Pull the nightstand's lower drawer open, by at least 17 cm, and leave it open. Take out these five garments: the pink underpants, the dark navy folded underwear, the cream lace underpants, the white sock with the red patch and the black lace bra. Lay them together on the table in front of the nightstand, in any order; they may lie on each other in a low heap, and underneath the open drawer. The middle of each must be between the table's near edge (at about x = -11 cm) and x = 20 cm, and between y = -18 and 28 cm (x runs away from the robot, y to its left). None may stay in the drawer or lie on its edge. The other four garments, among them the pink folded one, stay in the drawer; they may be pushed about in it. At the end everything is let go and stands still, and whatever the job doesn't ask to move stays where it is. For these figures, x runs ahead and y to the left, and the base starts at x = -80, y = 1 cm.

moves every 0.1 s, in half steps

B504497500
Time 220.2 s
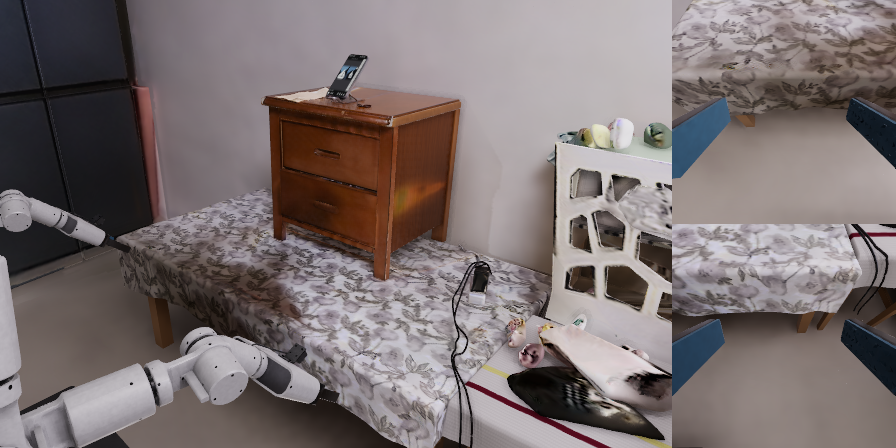C524 R493675442550569552574498432094e407619348 L339670588549566557575500434094e251619495 E500541

R496506498 L500504497 B509495497
R496506498 L500504497 B513493495
L500504497 B516491493
B516490494
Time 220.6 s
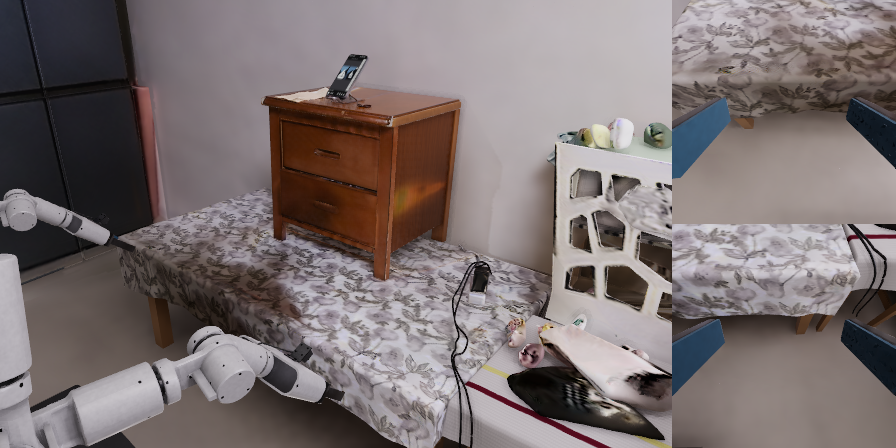C524 R496675442550569552573498432094e409619349 L343670589550566556575500434094e254619496 E500541

B516490492
B516490492
B516490492
B516490492
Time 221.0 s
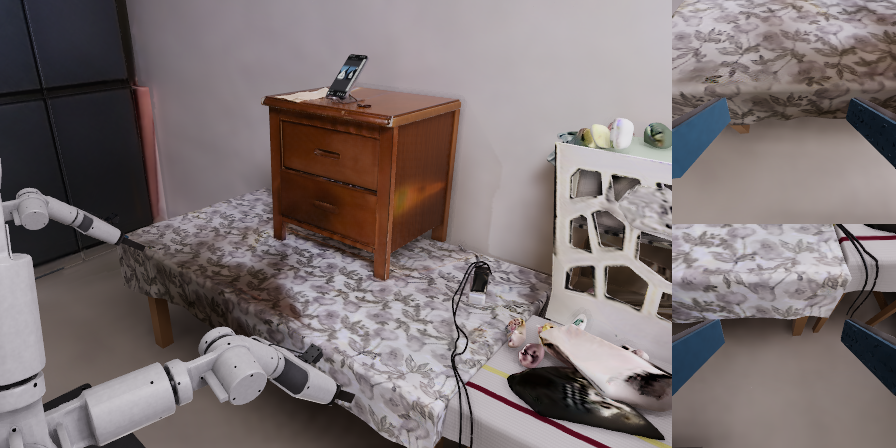C524 R501675441551569551572498431094e413619349 L350670591551566556574500433094e260619499 E500541

B516490492
B516491492
B516491492
B516491493
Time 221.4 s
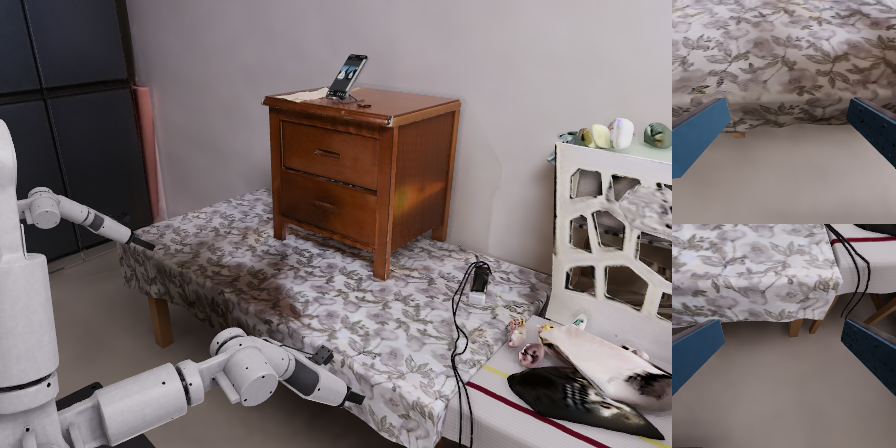C524 R506675440552569551571498430094e416619349 L358670592551566555573500432094e265619501 E500541

B516490493
B517490492
B517490492
B517490492
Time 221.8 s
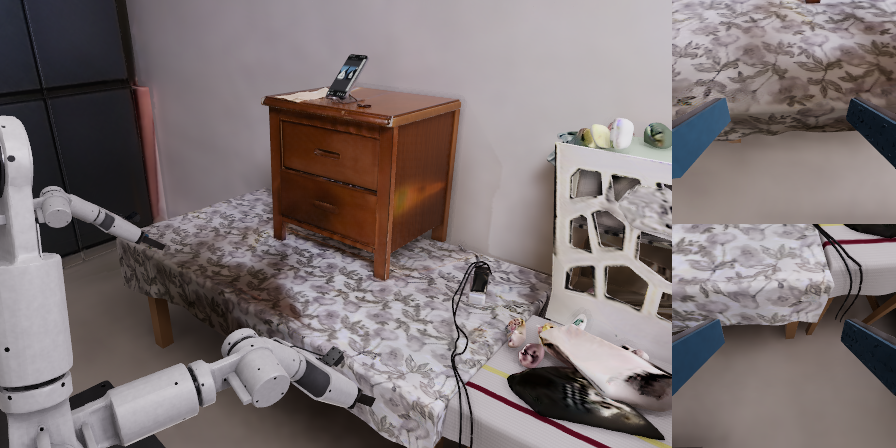C524 R511675439552569550570498429094e420619350 L365670593552566554572500431094e271619504 E500541

B516490492
B516490492
B516490492
B516490492
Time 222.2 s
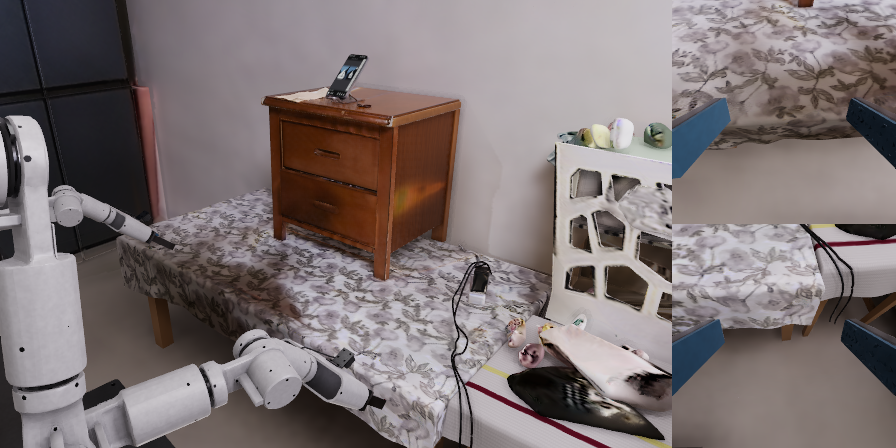C524 R516675438553569549569498428094e424619350 L372670594553566553571500430094e277619506 E500541

B516490492
B516490492
B516490493
B516490493
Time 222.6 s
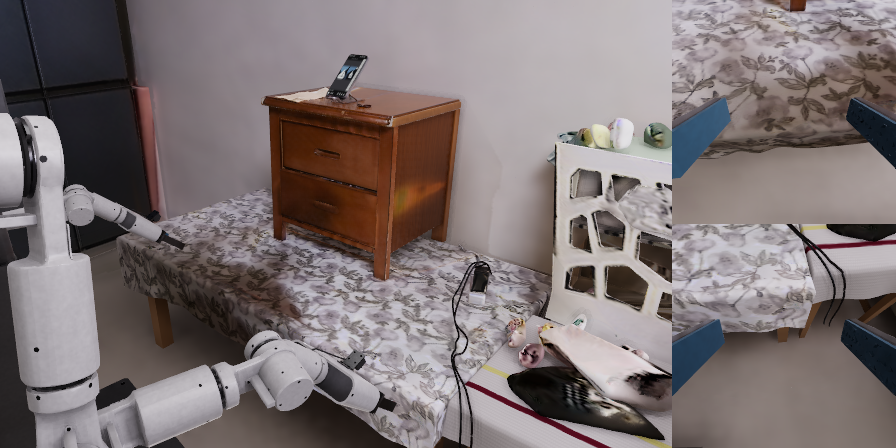C524 R521675436554569548568498427094e427619350 L379670595554566553570500428094e283619508 E500541

B516490492
B517491492
B517491492
B517491492
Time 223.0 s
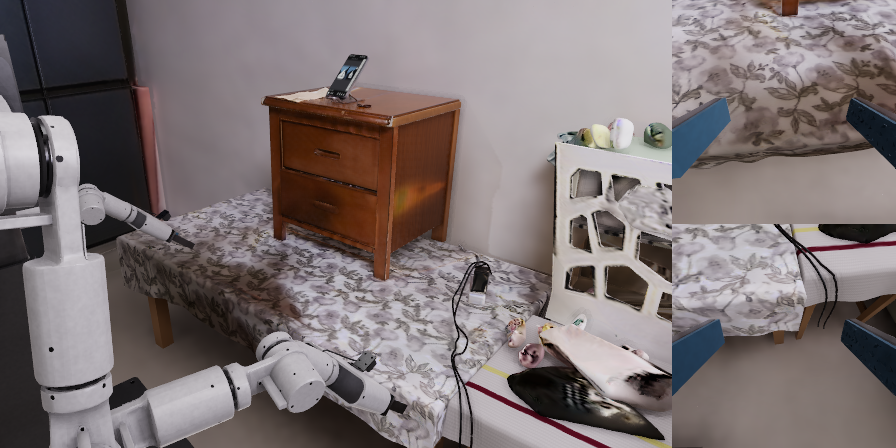C524 R525675435555569548567498426094e431619350 L387670595555566552569500427094e289619511 E500541

B516490492
B516490492
B516490492
B516490493
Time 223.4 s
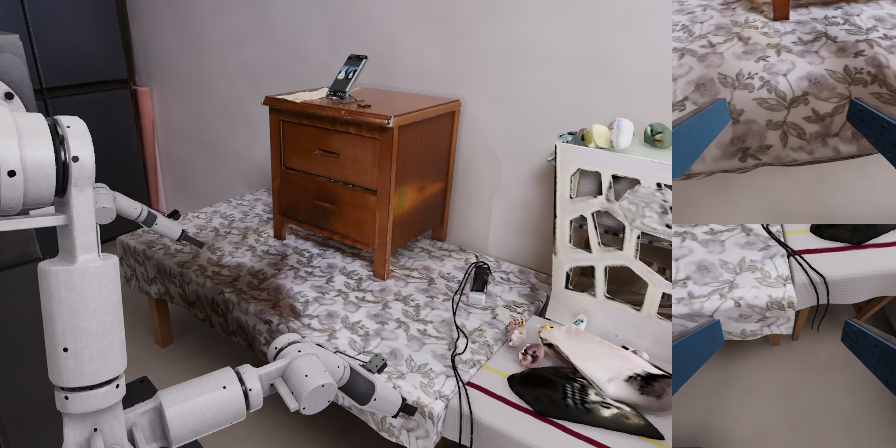C524 R530675434555569547566498425094e434619350 L394670596555566551568500426094e295619513 E500541

B516490493
B516490493
B516490492
B517490492
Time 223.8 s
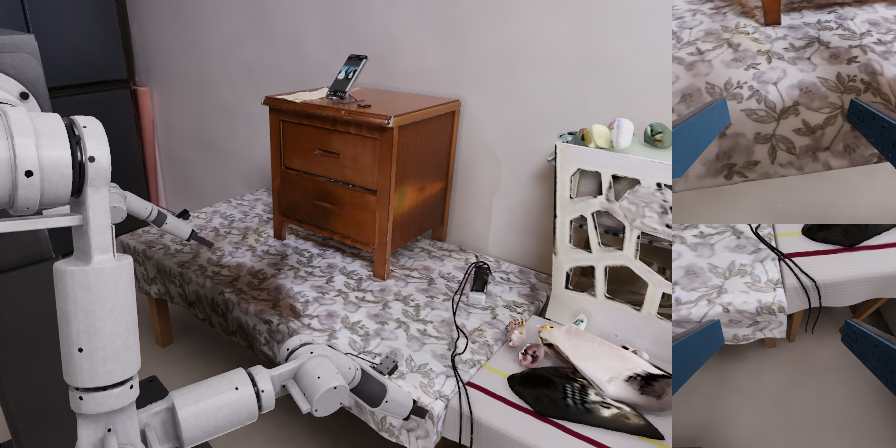C524 R535675432556569546565498424094e438619350 L401670596556566550567500425094e301619514 E500541

B517491492
B517491492
B516491492
B516490492
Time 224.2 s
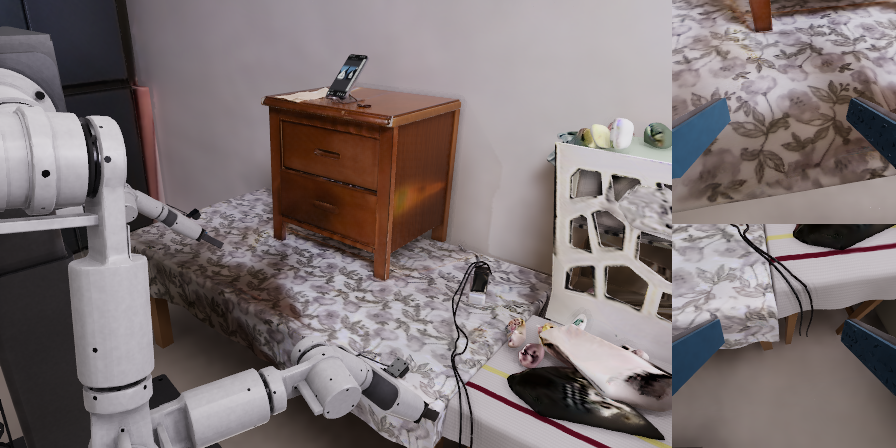C524 R540675431557569545563498423094e442619350 L409670597557566549565500424094e307619517 E500541

B516490492
B516490492
B516490492
B516490492
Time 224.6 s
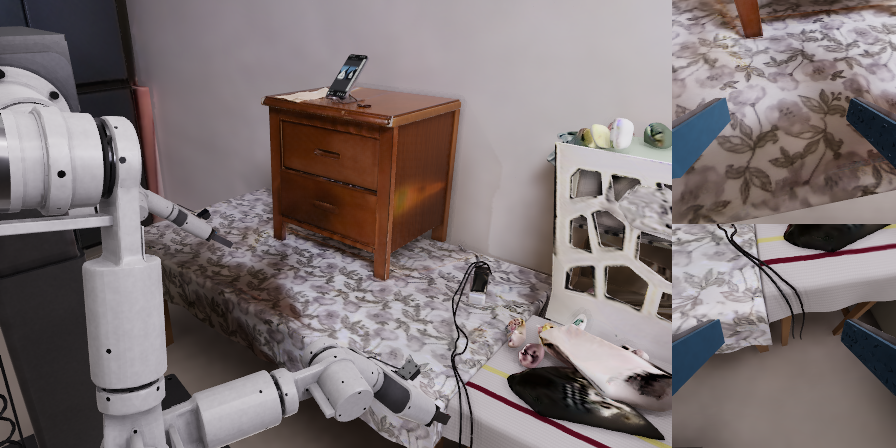C524 R545675429557569544562498422094e445619349 L416670597558566548564500423094e313619518 E500541

B516490492
B517490492
B517490492
B517490492
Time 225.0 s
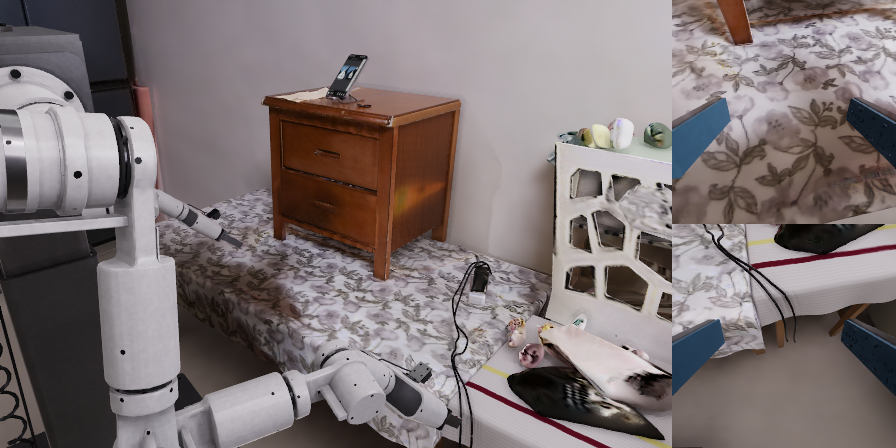C524 R550675427558569543561498421094e449619349 L423670597558566548563500422094e320619520 E500541

B516491492
B516491493
B516491493
B516490493
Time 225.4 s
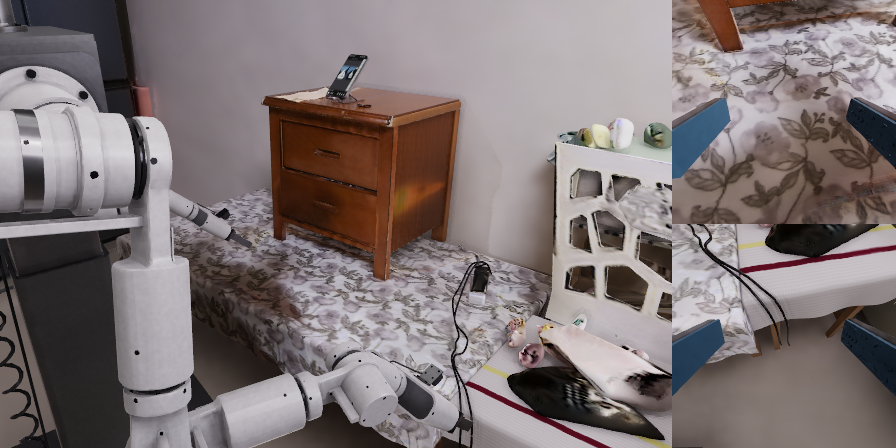C524 R554675425559569542560498420094e452619349 L430670597559566547562500422094e326619522 E500541

B516490492
B517490492
B517490492
B517490492
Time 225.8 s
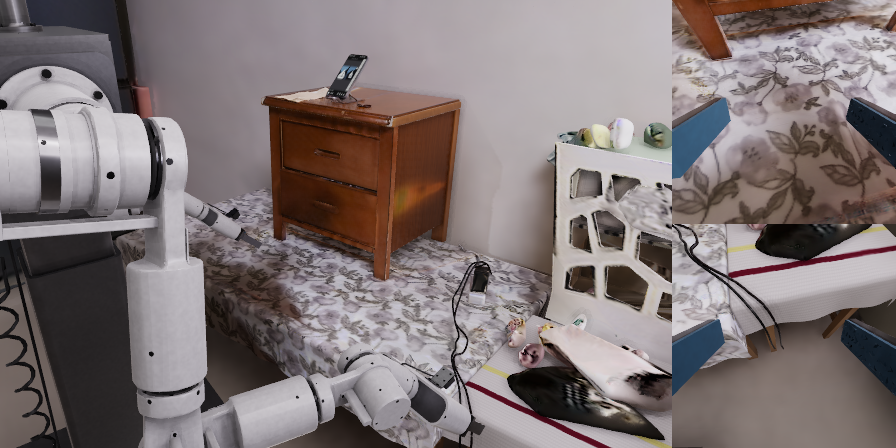C524 R559675423559569542559498419094e456619349 L438670597560566546561500421094e332619523 E500541

B516490492
B516490492
B516491492
B516491492
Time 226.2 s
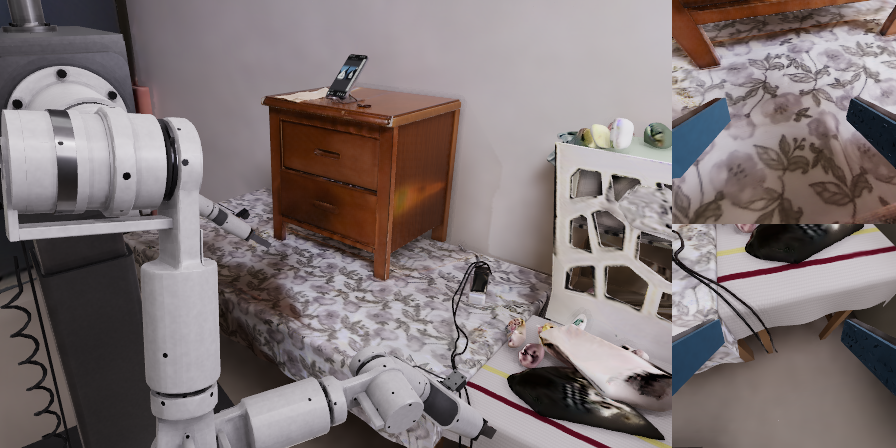C524 R564675421560569541557498418094e460619348 L445670597560566545560500420094e338619525 E500541

B517491492
B516490492
B517490492
B516490493
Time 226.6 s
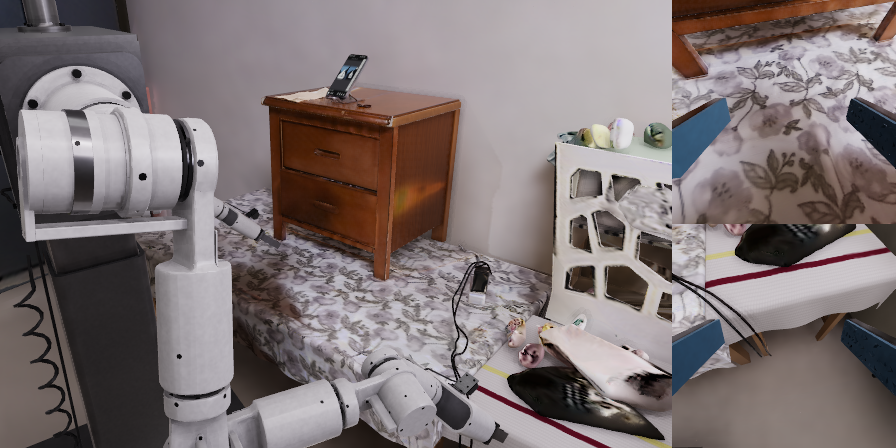C524 R568675419561569540556498417094e463619348 L453670597561566544558500419094e344619526 E500541

B517490492
B516491492
B516491492
B516491492
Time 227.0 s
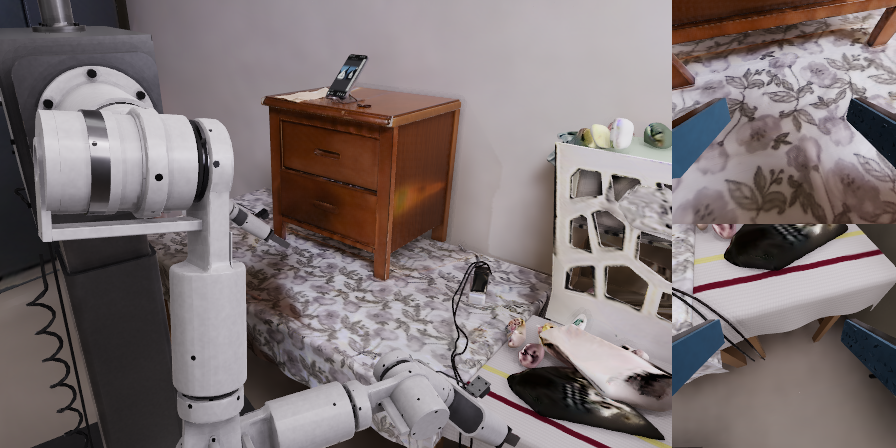C524 R573675417561569539555498416094e466619347 L460670596562566543557500418094e350619527 E500541

B512493495
B508495497
B504497498
hold
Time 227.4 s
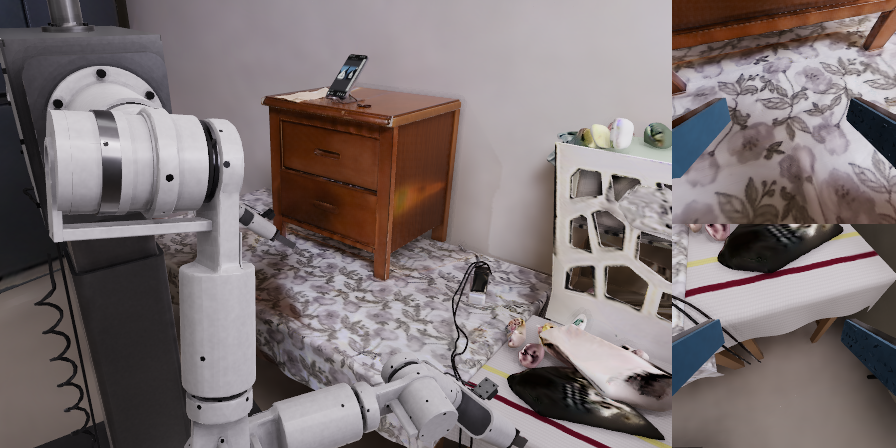C524 R575675416561569538554498416094e468619347 L463670596562566543557500418094e354619528 E501541

hold
hold
hold
E615524
E615524
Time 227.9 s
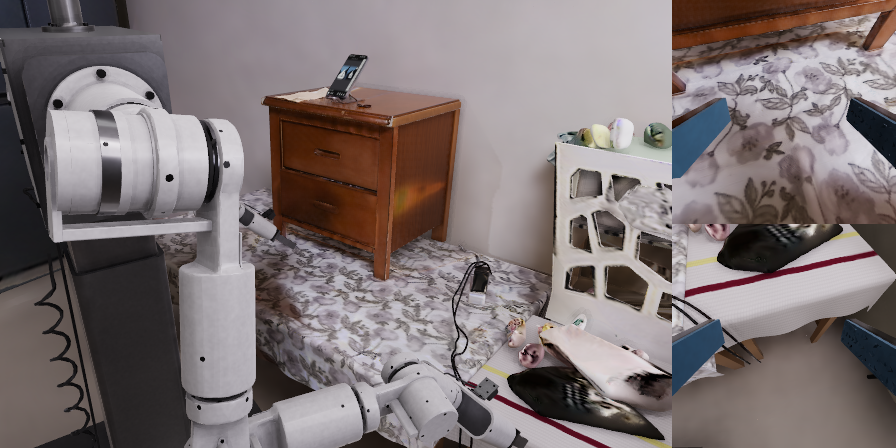C524 R575675416561569538554498416094e468619347 L464670596562566543556500417094e354619528 E511544

E569508
E517500
hold
hold
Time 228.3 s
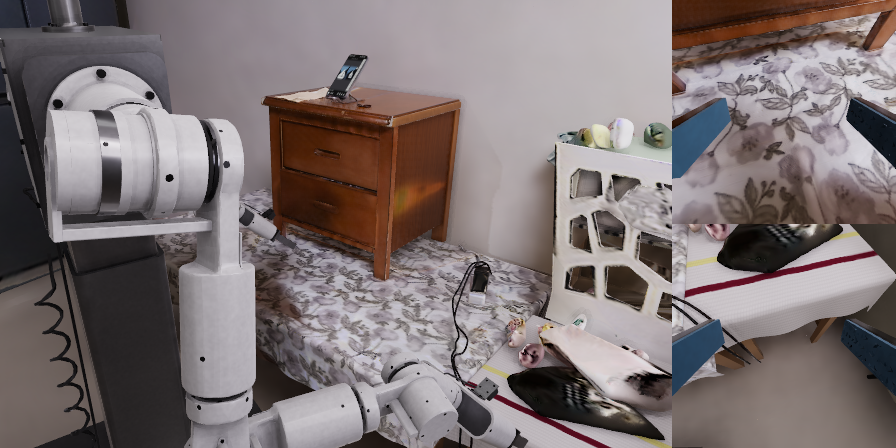C524 R575675416561569538554498416094e468619347 L464670596562566543556500417094e354619528 E523546

Le501500502
L501504502500498500500e502500503
L503508505499496503500e506500508
L504510507501494504500e511500512
L506510508502492503500e509498513
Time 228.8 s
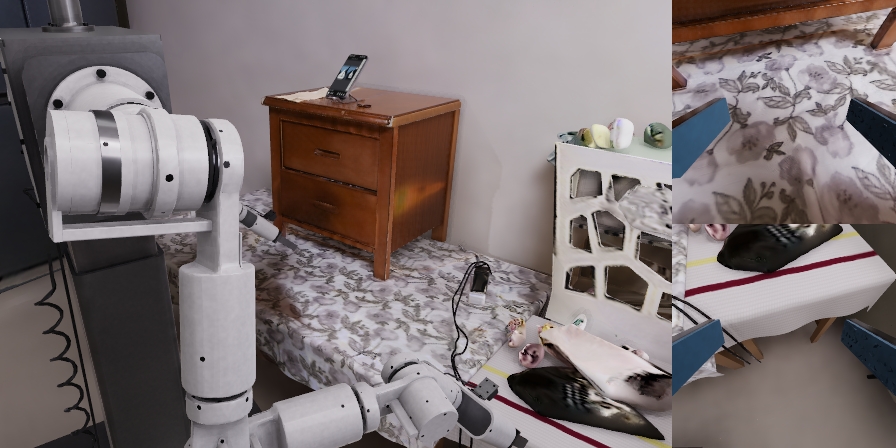C524 R575675416561569538554498416094e468619347 L464672597559567545560501420094e355619529 E523546

L505512511502490503500e511498517
L505512514502488503500e515498519
L507508517504488502500e516496520
L509504520507488503500e517496522
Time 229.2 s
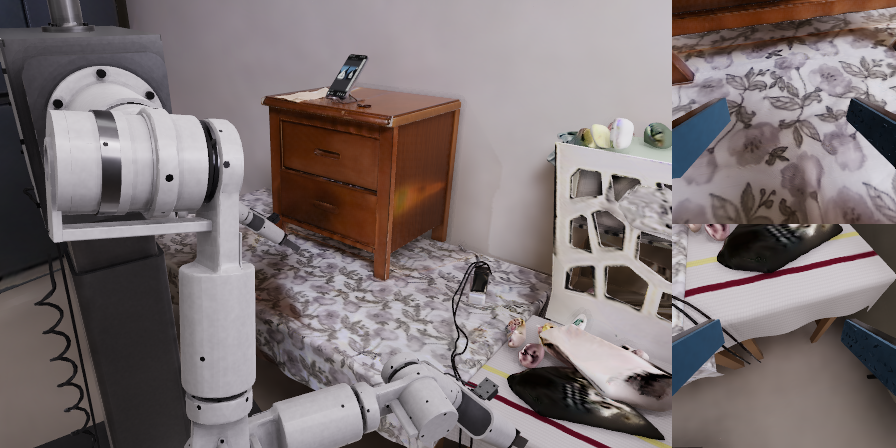C524 R575675416561569538554498416094e468619347 L465675600553567551567503426094e358619533 E523546

L511500524510486500500e520496525
L514494527512486497500e520494525
L515488529514488495500e520494525
L517482529515488494500e521492527
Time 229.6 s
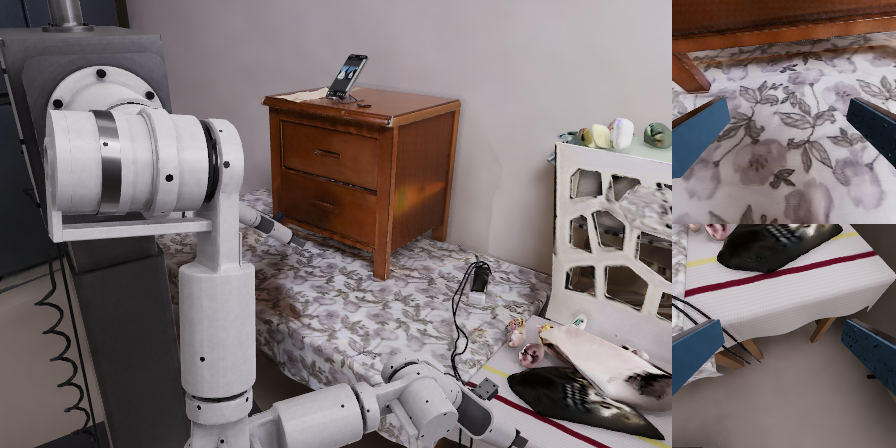C524 R575675416561569538554498416094e468619347 L468673606549561563575508434094e363617539 E523546

L521476527516488492500e524492528
L524468525517490489500e522490526
L527464525520492487500e520490525
L527462522519496485500e520490525
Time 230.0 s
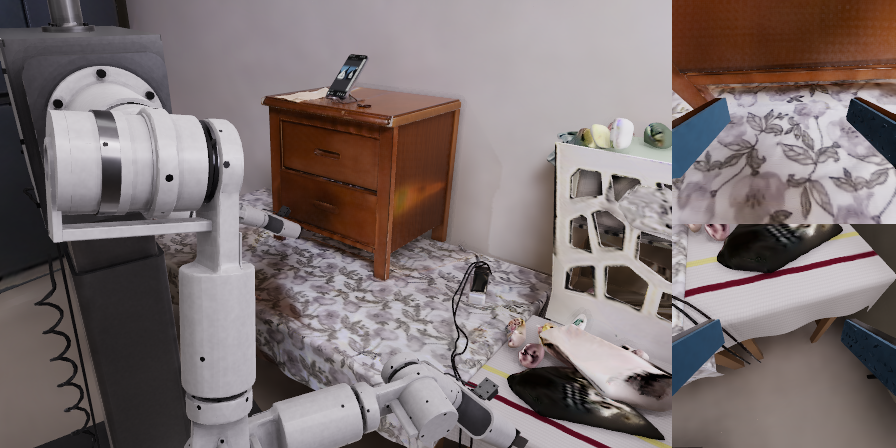C524 R575675416561569538554498416094e468619347 L473667611549548573581508441094e367615544 E523546

L530458516518498483500e517490525
L532456512518500483500e520490523
L530458509518502483500e518490519
L528460505515502483500e515490519
